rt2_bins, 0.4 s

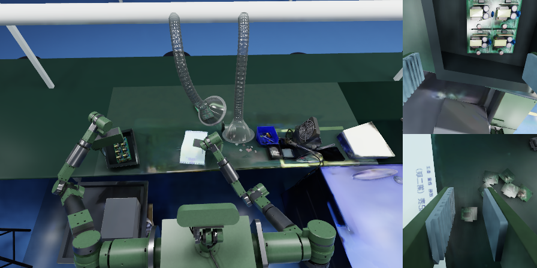R 622 -72 30, 52 -19 -83, -30 -95 3, 25. L 551 459 121, 0 0 -100, 30 -95 0, 86. Camera -141 33 1258, 57 -4 -82, -4 -100 1

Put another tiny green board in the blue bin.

0 129 127 123 128 128 128 183 128 128 128 128 128 128 0
